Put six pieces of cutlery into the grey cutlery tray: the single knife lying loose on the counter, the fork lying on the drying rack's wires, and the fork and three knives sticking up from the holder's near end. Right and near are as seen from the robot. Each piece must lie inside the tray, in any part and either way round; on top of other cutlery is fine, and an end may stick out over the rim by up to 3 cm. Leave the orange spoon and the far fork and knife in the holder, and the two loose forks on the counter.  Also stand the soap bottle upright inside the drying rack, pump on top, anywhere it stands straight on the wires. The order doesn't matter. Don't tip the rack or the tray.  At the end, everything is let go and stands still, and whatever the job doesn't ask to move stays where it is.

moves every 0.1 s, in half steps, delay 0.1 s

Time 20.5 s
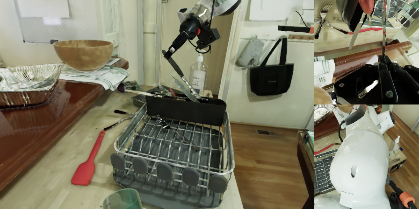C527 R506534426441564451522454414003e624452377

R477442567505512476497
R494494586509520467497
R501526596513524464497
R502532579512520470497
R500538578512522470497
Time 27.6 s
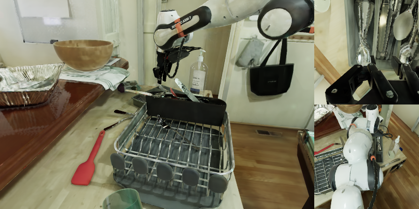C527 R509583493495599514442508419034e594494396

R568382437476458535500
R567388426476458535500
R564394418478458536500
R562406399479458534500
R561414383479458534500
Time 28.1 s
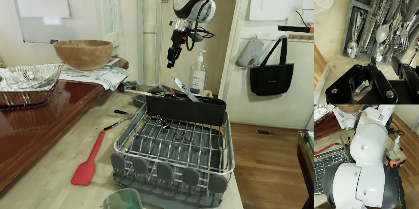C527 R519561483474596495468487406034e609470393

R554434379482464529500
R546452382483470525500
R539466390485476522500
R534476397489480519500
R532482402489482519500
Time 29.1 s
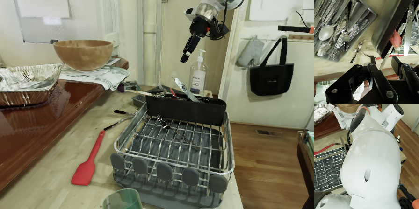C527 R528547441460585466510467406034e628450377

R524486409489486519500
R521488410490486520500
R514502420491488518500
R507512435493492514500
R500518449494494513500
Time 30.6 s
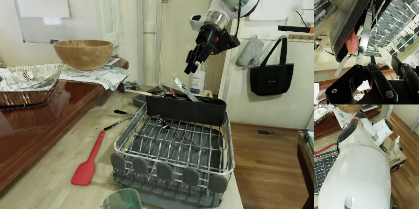C527 R530550414457575450532461414034e633446369

R489512513498506504500
R490510517500508504500
R490510517500508504500
R489508519500508504500
R489508519500508504500
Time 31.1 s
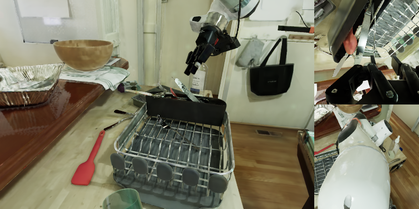C527 R529550413457575449533461414034e633446369

R490510520501506503500
R493510519
R498508514
R497504510
R497500505
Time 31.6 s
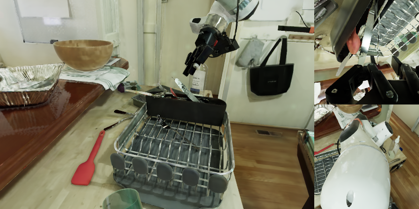C527 R528552415455574451531461413034e632447370

R498496504
R496496503
R497496501
hold
hold
hold
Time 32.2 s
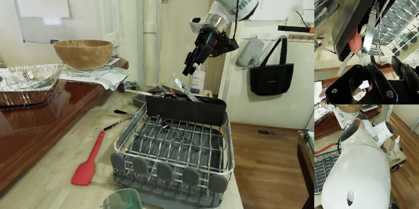C527 R528551415454574451531462413034e632447371

hold
R492516489498500499488
R484528483498500499488
R477536478498500499491
R474536476
R475532479
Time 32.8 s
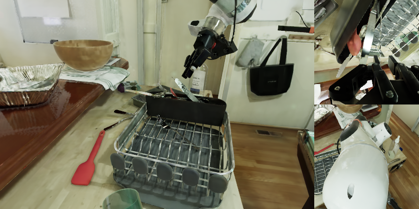C527 R526555413455574450531460414022e630447371

R480526482
R484518488
R487516489
R487516489
R488516488
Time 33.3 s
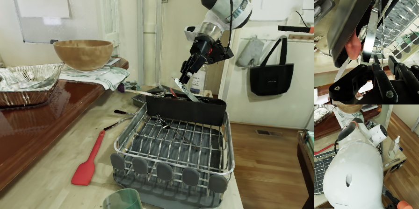C527 R524559411455574450531460414022e628449373

R488516488
R492512489
R495508493
R496504494
R495502496
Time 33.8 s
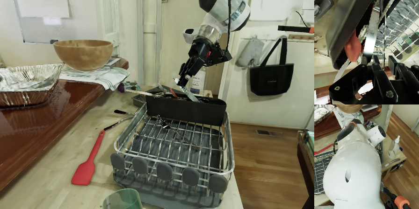C527 R523560410455574450531460414022e627449373

R497502496502502501478
R498502495502502501478
R498502495502502501481
R501502494502500501491
R504502497
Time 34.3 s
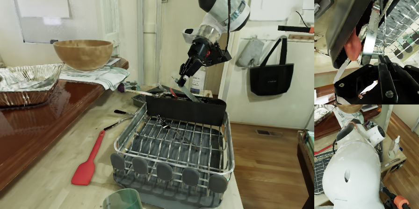C527 R522560410455574450531461413003e627449373

R504502497
R504502497
R504502497
R503502499
R504502500
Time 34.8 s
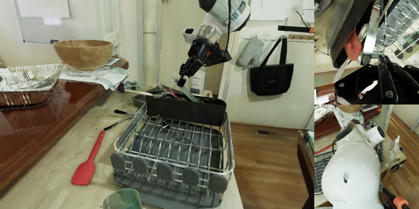C527 R522560410454574451531461413003e627449373

R504502500
R504502500
R504502500
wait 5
R486478502
R467454504
R441424507
R415392510
R397370511
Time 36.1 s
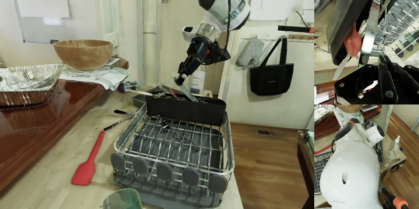C527 R517556410453574452531463412003e627449372

R392360508
R400356510495498496497
R411356510495498493497
R436398540498508486497
R459438571503518479497
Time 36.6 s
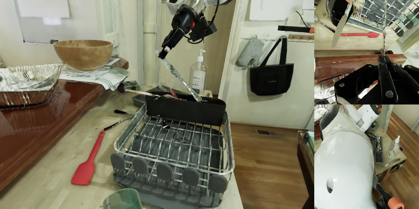C527 R502532412451574454530464412003e625449372

R475472575504520478497
R486500584505524476497
R490514591506528474497
R488520594508530475497
R485522600512532475497
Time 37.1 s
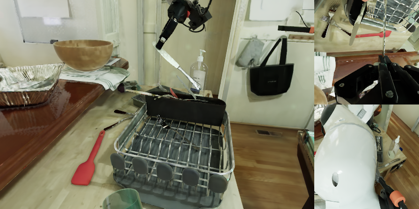C527 R502532426455582464513466407003e622451375

R485522601512532475497
R484520599514532476497
R485520601514534476497
R486520604514534476497
R485520601514534476497
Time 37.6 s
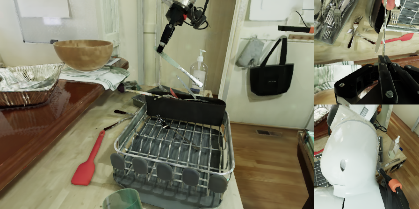C527 R502539442461589478492473404003e618455379

R486522604514534476497
R485524606514536476497
R486524604516536476497
R486530604516536476497
R486534602516534476497
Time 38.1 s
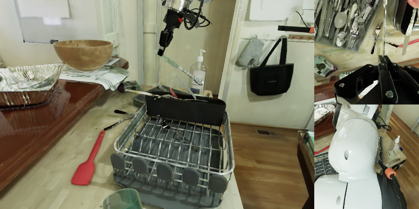C527 R504545459470595491471482406003e611461383

R489538601516534476497
R491548598515534478497
R495554593515534478497
R498558588515532478497
R498560583517530479497
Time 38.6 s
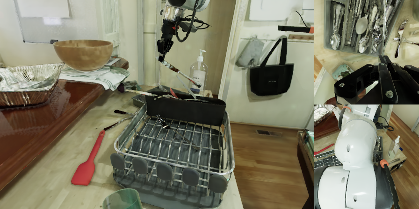C527 R506556473481598502454493412003e604470388

R498564579517530479497
R499564577517530479497
R498566574518528482497
R498568574518528482497
R498568572518526482497
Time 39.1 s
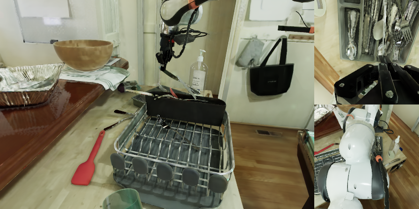C527 R509571484492599510441503419003e597481392

R495572562516522485497
R492578549514518489497
R488578539511514490497
R488550530511510492497
R485542526510508494497
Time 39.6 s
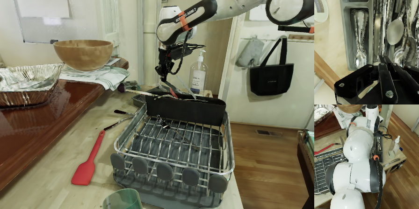C527 R510588490499599513435509424003e593492396

R483534525511506496497
R484532524509506495497
R485526522508506497497
R483526521508508497497
R483526521508508497497
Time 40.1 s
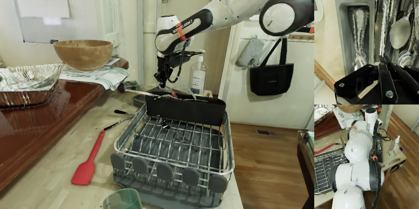C527 R509595491500599514436511424003e591498397

R483524521507508499497
R484522519507508499497
R484520519507508499497
R485518517507506499497
R483518516507506499497
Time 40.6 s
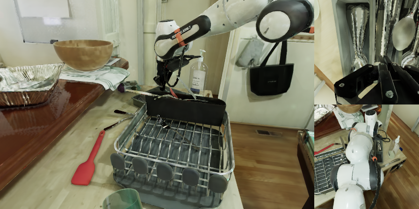C527 R509599492500599515435511424003e590502398

R483512516505506498497
R484508515505508498497
R486502515504508500497
R488498512504508500497
R488496512504508500497
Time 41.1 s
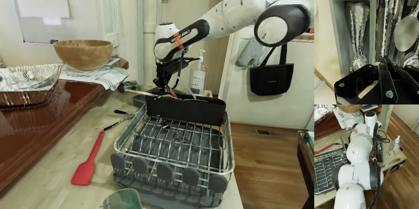C527 R509602493500599515435512425003e590505399

R487494509504506500497
R487494509504506500497
R486492506
R488490503
R493490501
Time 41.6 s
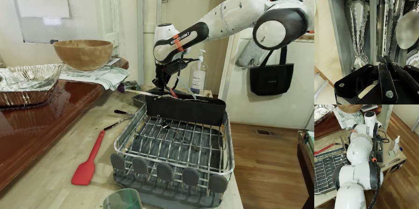C527 R507602494501598518433513427003e590507399

R498492499
R502494496
R504496497
R505498498
R505498498
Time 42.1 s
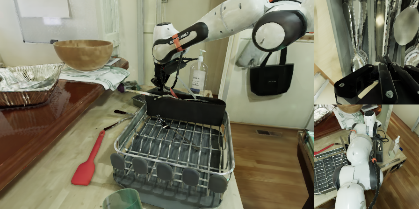C527 R506601494500598518433513427003e590508399

R505498498
R504496497
R504496497
R504496497
R504496497
R504496497
R504496497
R504496497498498499515
R504494497498498499515
R504476497498498499513
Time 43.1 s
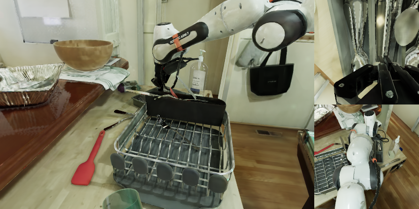C527 R507601494501598517433513427013e590507399

R501458498
R511426490499496502516
R521400484498494504517
R539382470497490505514
R552372456497488505500
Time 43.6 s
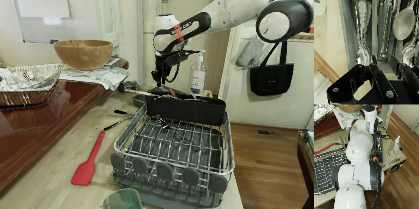C527 R508588495499598517435512425034e593497397

R562370445498486508500
R565372438499484511500
R566380427499482511500
R565388420499482511500
R562402403501484512500
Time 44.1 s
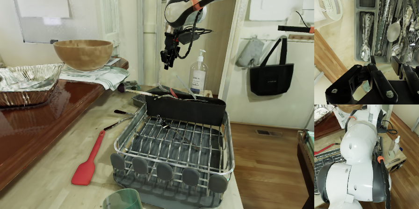C527 R518562486494599514442508419034e603473389

R556412392500484513500
R548436390503486512500
R540454393503490512500
R536468402504492511500
R530480406504494511500
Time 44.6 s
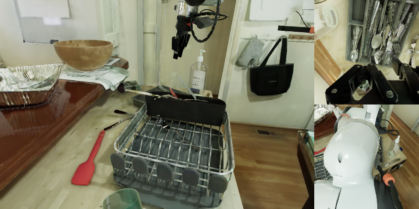C527 R525548466488599512450504414034e617455377

R524486409504494511500
R520490412504496511500
R517490413504496511500
R515488414504498511500
R514488416504500511500
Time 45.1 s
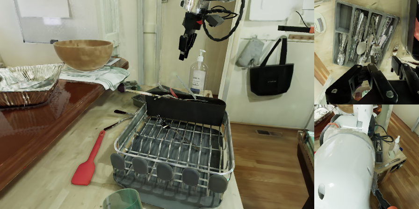C527 R528545447484598510457502410034e628447367

R512490415504502511500
R509494416503502512500
R508496419503504512500
R505498447503506512500
R500510462504506511500
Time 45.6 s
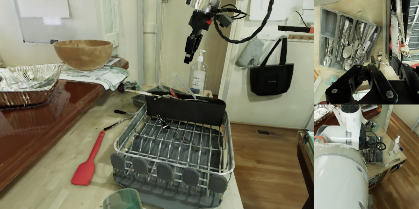C527 R531544429481598509462501407034e637443360

R494518475504506511500
R490524480502506510500
R486524482502508510500
R484520488502508510500
R484514492502508510500
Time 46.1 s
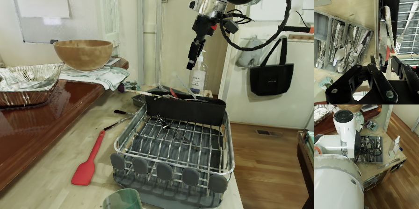C527 R531549421480598509465501406034e641442358

R484510497502508510500
R485506499500510509500
R484504501500510509500
R483504503499510511500
R482506505501510512500
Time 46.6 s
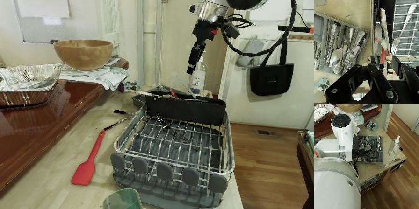C527 R531551419479598508466501406034e641442357

R483504507499510511500
R482502509500512509500
R483498512500512509500
R482496514500512509500
R482496514500512509500
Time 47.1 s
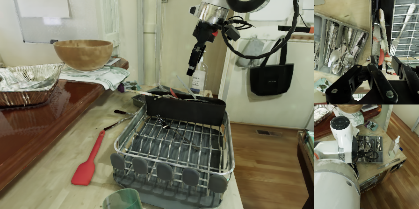C527 R531552418479597509466501406034e641442357

R482496514500512509500
R485498513498510508500
R491502509499506506500
R495504506
R496506503
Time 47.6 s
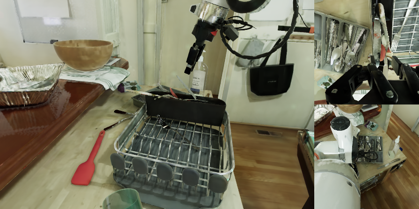C527 R530551419475596510462500407034e641442357

R497504501
R496504500
R496502500
R497502501
hold
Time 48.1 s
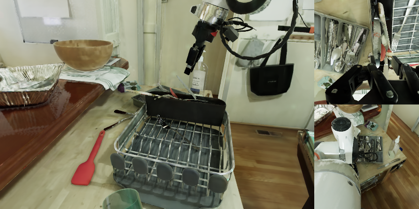C527 R529551419475596510461499408034e641442358

hold
R498498504
R498498504
R498498504
hold
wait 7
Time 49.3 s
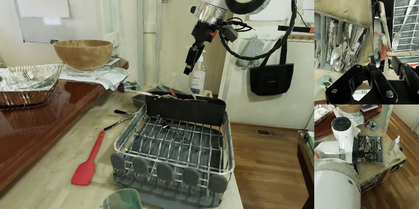C527 R529551420475596510462500408034e640443358

hold
R503502508488490506500
R503504517476480513500
R505506527467472518500
R508506530464468520500
R504506529464466520500
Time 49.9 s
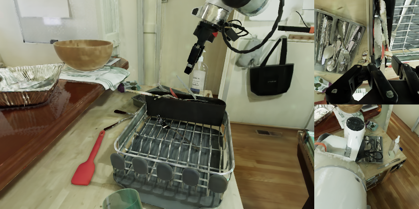C527 R530552422466594494473484405034e638443360

R501506525464464520500
R498508523461462521500
R494508522461462521500
R492512521461464521500
R491514518461464521500
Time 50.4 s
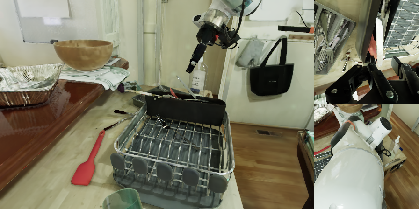C527 R531553426457583464498459409034e631447369

R491516514461464521500
R490516511459462520500
R490518511458462522500
R490518511458462522500
R491518509459464520500
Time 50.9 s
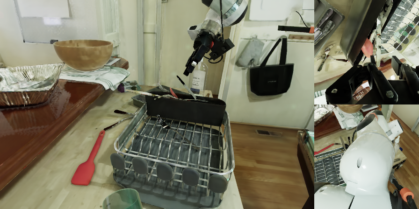C527 R530555428457562434528440425034e619457383

R489516508462466519500
R491510505472476513500
R494502504482484505500
R497494501488492501500
R499486497494494499500
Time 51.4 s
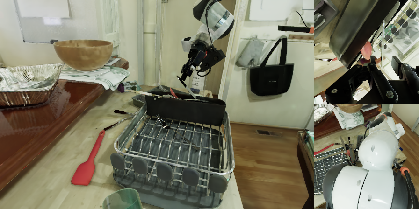C527 R529559429461550423540434437034e612467393

R503482495495496497500
R505484494495498497500
R509490495495498497500
R510496498495500496500
R508500497498500495500
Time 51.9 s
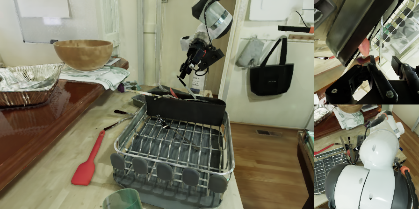C527 R528557429462548421542433439034e612468394

R505504498
R504504497
R502504496
hold
hold
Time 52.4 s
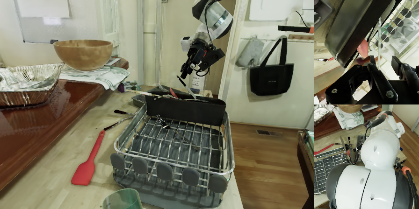C527 R529557429463548421541432439034e613468395

hold
hold
R493508488500500500490
R487516476500500500490
R483522470500502500493
R482526467
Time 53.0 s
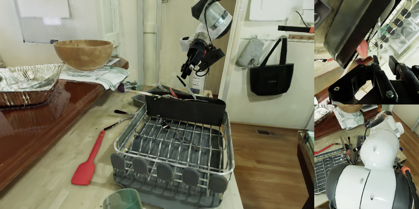C527 R528557427464548420541431440024e612468394

R484526473
R484522477
R487520481
R488516483504506502500
R488516483503506504500
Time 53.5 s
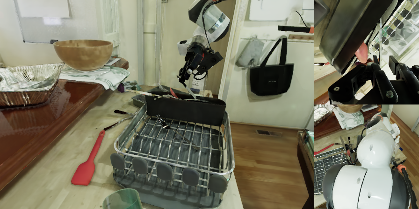C527 R526561423465548420541431441024e611468393

R486514482503506504500
R489510486503506504500
R490506489503506504500
R493504492502506505500
R494502495502506505500
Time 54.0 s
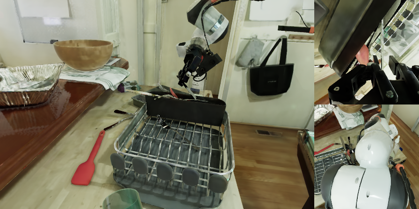C527 R526562421466549420541431440024e610468393

R494502495502506505476
R494502495502506505476
R494500495502506505479
R496496494500504504489
R496502498
